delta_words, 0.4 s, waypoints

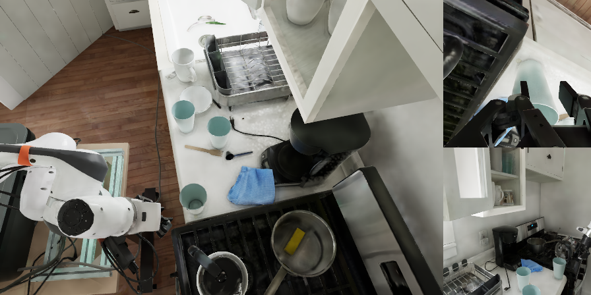R -159 853 198, 32 92 23, -67 5 74, 40. Camera 1017, 1 89 45, 100 -1 0

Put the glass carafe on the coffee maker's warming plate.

R right 14 down 2 near 107 tipaway 12 ccw 6 tipright 11 close 1
